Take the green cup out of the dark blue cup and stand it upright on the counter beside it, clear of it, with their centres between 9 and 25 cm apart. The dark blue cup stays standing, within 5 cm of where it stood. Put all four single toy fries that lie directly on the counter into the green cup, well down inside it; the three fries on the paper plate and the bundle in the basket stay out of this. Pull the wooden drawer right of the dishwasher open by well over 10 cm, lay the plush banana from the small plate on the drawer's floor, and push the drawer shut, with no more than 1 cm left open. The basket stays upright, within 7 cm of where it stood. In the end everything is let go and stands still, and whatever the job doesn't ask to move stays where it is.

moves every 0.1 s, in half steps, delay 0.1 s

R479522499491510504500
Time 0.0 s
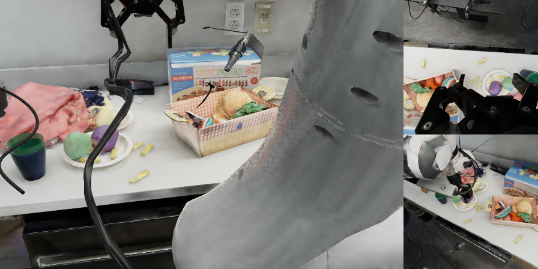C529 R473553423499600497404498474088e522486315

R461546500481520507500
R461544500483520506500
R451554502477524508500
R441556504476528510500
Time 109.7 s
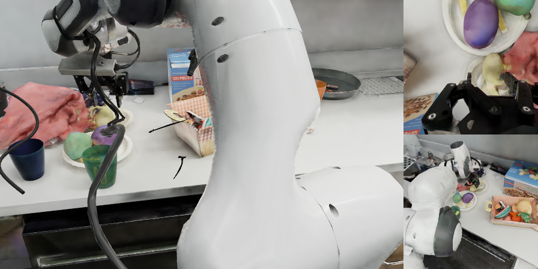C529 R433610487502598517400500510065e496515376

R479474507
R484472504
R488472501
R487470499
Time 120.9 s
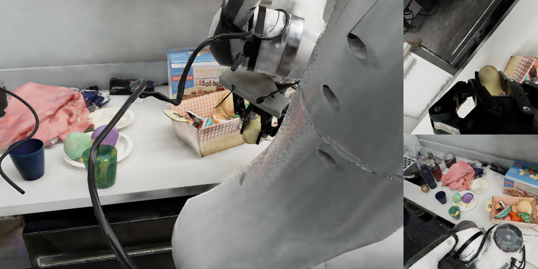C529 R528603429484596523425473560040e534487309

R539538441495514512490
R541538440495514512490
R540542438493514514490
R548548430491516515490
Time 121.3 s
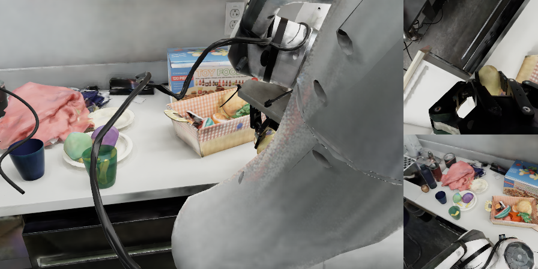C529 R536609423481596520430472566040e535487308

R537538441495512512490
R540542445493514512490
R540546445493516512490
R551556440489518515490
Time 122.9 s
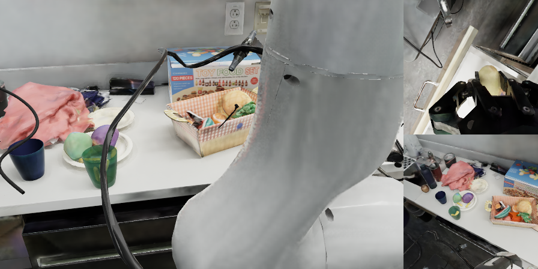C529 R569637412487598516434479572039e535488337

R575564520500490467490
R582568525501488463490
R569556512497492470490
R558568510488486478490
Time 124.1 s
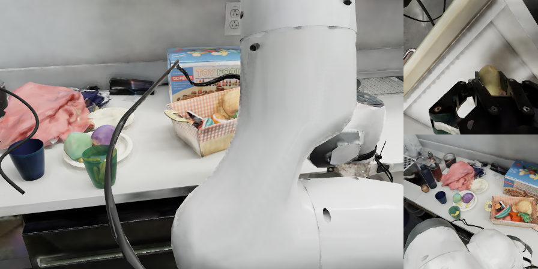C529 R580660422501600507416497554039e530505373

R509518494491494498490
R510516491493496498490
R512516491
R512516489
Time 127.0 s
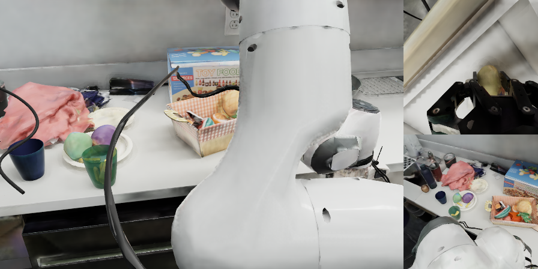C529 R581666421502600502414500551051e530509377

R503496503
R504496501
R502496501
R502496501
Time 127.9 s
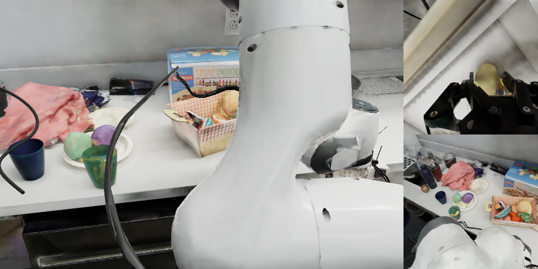C529 R581666421502600502414501552058e530508377

R488424495502492524500
R485390473498486532490
R484364451492480533490
R481362416481476523473
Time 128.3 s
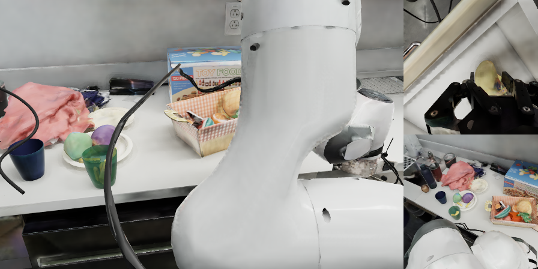C529 R582658421495600502413495548052e531504370

R477372390472472511480
R473392377466470504463
R474408370463468501473
R483442393478480503474
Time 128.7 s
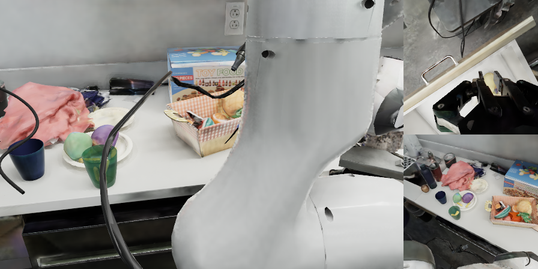C529 R583640406491599487407496536021e534492351

R496468417493490506484
R502488435502498508494
R505498447502500508500
R511500460503498505500
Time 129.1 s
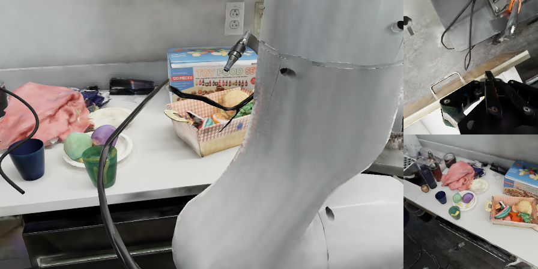C529 R581635394489598482405495532000e538488337

R513500470503496503500
R516500473505496503500
R516500475505496503500
R518502475505496503500
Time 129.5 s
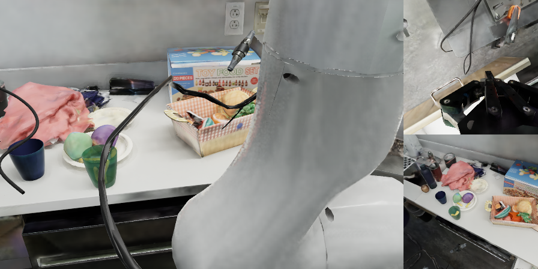C529 R582635390486598484406492532000e539488333

R517500477
R515500484
R512498491
R513498495
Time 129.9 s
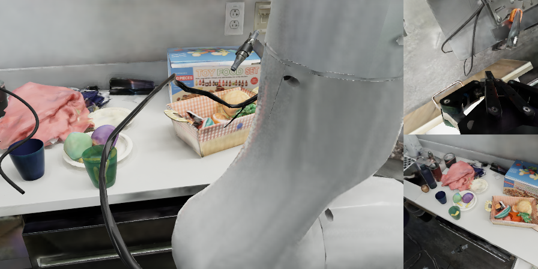C529 R582636387484598486406490532000e540488331

R513498495
R513498495
R513498495
R513498495
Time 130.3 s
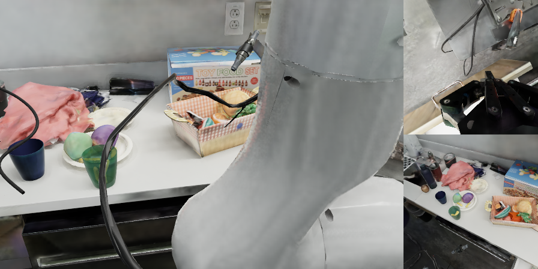C529 R582636387484598486406489532000e540488331

R512498497
R508498498
R504498501
hold
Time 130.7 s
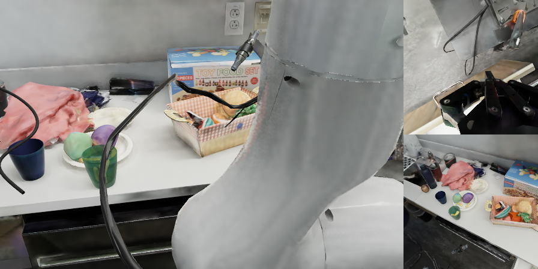C529 R584636387485598486405490531000e540488331

hold
hold
R501528504
R501560504
R500566502
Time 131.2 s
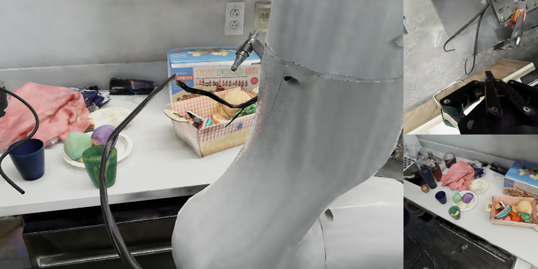C529 R584636387484598488405489531000e540488332

R500576510495500497500
R499576521492500494500
R491558546499500496500
R484544562506498499500
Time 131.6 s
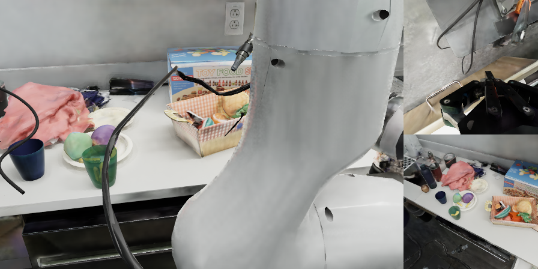C529 R582644390483598490406487531000e537490344

R475532572519500503500
R464522585533500506500
R464514579533500506500
R457512585535500508500
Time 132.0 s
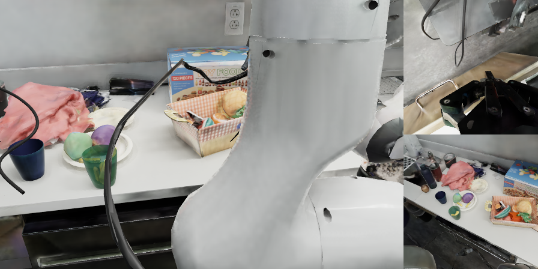C529 R578648399482598499406483529000e535493352

R452512588537500509500
R459512576533500508500
R462516580537500507500
R464520585541502506500
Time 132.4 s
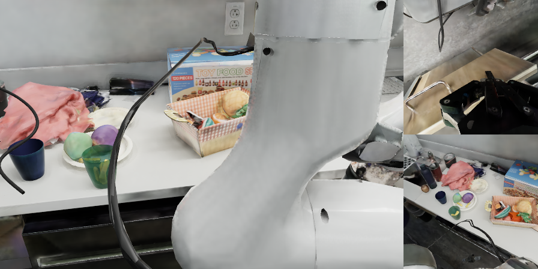C529 R572649409477596517407473525000e536493354

R467526589547502505500
R467530591550502504500
R468532593550502504500
R470534594551502506500
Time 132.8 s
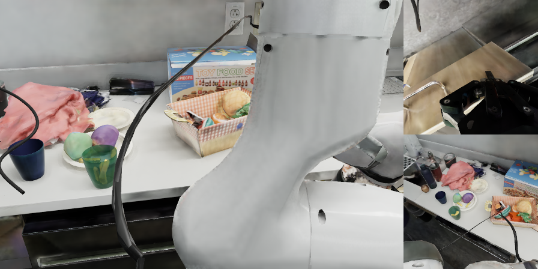C529 R568650419477589540407467519000e537495357

R478528576538502505500
R481528571534502504500
R483526562532502502500
R482526560530502503500
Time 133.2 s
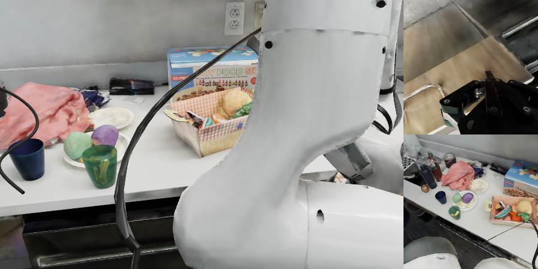C529 R565652428476579557408463512000e539499362

R482524552526502504500
R485522547517502504500
R486520543511502503500
R487516540507502502500
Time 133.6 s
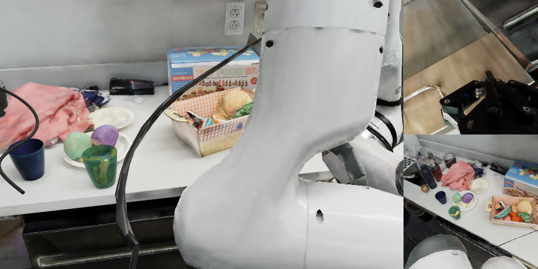C529 R564653433476572565408461509000e540501366

R487514540
R488514534
R487514532
R487514532
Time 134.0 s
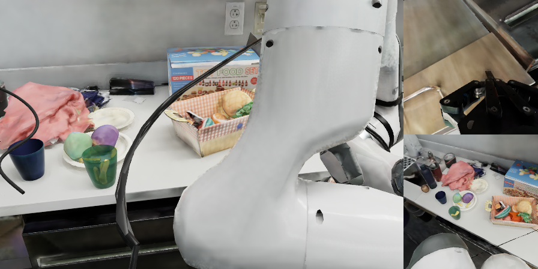C529 R564654436476571566408461508000e540502367

R488514528
R490514525
R491514521
R490514519
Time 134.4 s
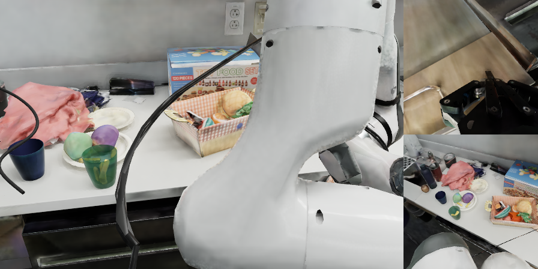C529 R563654438476570567408461507000e540503368

R490514519
R490514519
R492514516
R493512512
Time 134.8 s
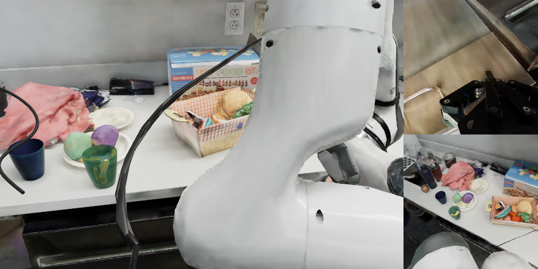C529 R563654439476570567409460509000e540503369

R493508506
R496504501
hold
R498494500
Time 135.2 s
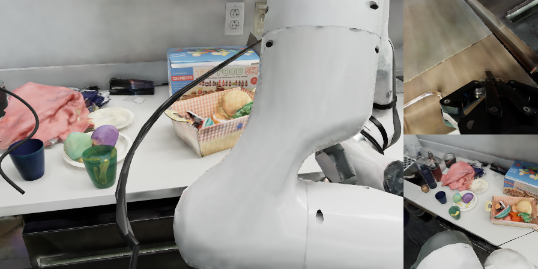C529 R563656440476570567409460509000e540505370

R499494502
R498494500
R498494500
R498494500
R498494500
R498494500
R498494500
R503486472500500500514
R508478449500500500511
R507478447500500500509
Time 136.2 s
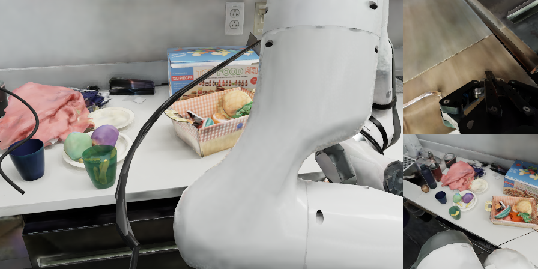C529 R563656440476570567409460509007e540504370

R507474436500498500515
R506476433498498500515
R505474431496498501536
R505472431496498501528
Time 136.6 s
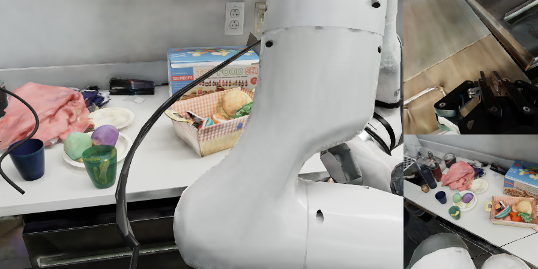C529 R564652435476569568409460508029e540501366

R506468433496498501539
R508468432496500501530
R508466434496500501540
R510468432494502501532
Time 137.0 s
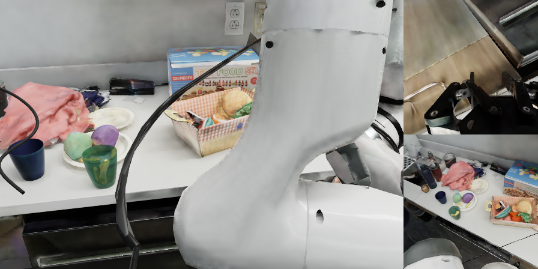C529 R564648432475568569408461507061e540498361

R508476440494502501523
R508486449494502501514
R507496455492502502505
R506504459492502500500
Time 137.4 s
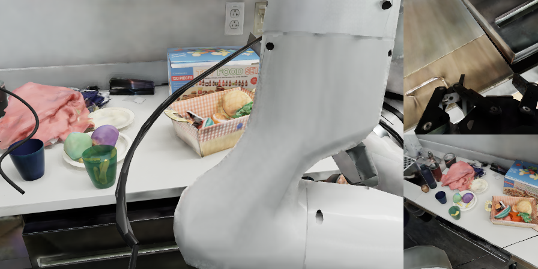C529 R564644429475567570408460506089e540496356

R509508461490502500500
R509508461490502500500
R508504467492502502500
R505500480
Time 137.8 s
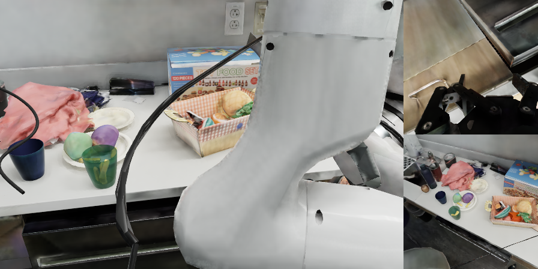C529 R565645426475569568408460507088e540495355

R502498491
hold
hold
R497502503
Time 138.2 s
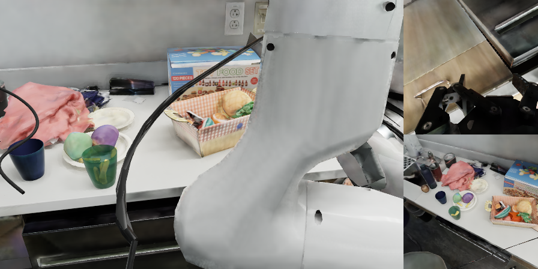C529 R566645423475570567409460508088e541494354

R499504502
hold
hold
hold
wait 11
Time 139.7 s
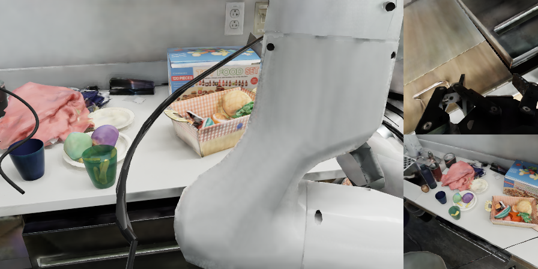C529 R565645424475570567409460508088e540494354

hold
hold
hold
hold
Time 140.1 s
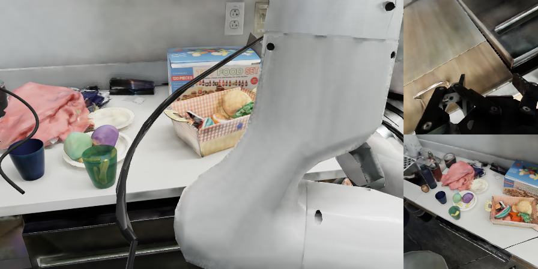C529 R565645424475570567409460508088e541495354

done
